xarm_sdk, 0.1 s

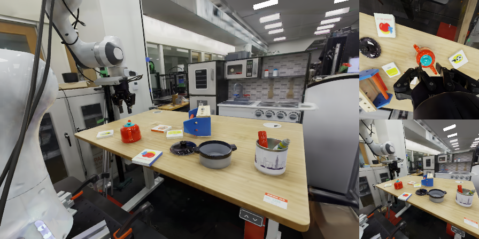R 463 248 164, 0 2 -100, -22 97 2, 52. Camera -24 -431 331, 79 55 -28, 55 -83 -8
arm.set_servo_cartesian([463.3, 247.9, 163.9, 178.9, 0.2, -167.2])
arm.set_gripper_position(498)

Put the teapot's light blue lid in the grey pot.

arm.set_servo_cartesian([472.8, 251.1, 154.3, 180.1, 0.0, -167.4])
arm.set_gripper_position(500)
